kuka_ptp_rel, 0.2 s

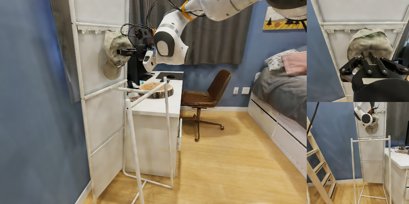R joints 3 28 13 -87 132 146 38, 833 275 457, 78 63 2, 63 -78 -1, 26. Camera 11 470 519, 84 -38 -39, -42 -91 -2

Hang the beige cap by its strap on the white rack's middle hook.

PTP_REL {A1 -0.15, A2 -0.02, A3 0.21, A4 0.01, A5 -0.05, A6 0.04, A7 -0.02}
GRIP(0.0)
